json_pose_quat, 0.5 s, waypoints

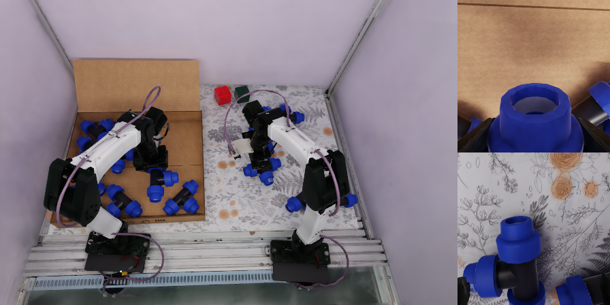R 309 -128 120, 6 8 -100, 96 28 8, 92. L 234 205 124, -4 -7 -100, 16 -99 7, 55. Camera -182 3 989, 50 -5 -87, 3 -100 7
{"right": {"position": [0.309, -0.128, 0.120], "rotation": [0.001, 0.596, 0.801, 0.049], "gripper": 0.092}, "left": {"position": [0.234, 0.205, 0.124], "rotation": [0.035, 0.996, 0.078, -0.025], "gripper": 0.055}}

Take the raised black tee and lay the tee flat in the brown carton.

{"right": {"position": [0.297, -0.136, 0.110], "rotation": [-0.004, 0.575, 0.818, -0.008], "gripper": 0.093}, "left": {"position": [0.233, 0.225, 0.114], "rotation": [-0.007, 0.998, 0.069, -0.005], "gripper": 0.040}}
